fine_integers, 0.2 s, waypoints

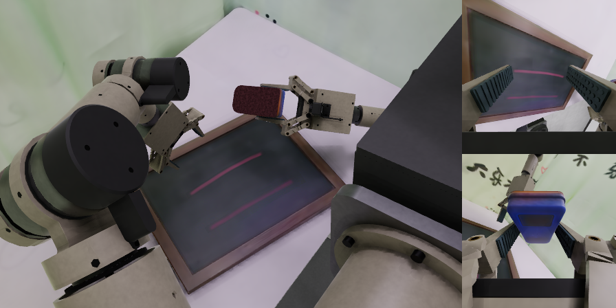R 366 -102 183, 75 63 22, 38 -67 63, 55. L 441 44 114, -3 -38 -93, -2 -93 38, 74. Camera 43 396 861, 36 -44 -82, -78 -63 0
36615,-10235,18287,14869,12636,24521,5534,44088,4448,11374,27553,-314,-366,7389

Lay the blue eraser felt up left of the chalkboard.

36604,-10227,18267,14860,12643,24519,5028,42052,-847,16550,25520,2080,-1097,7556
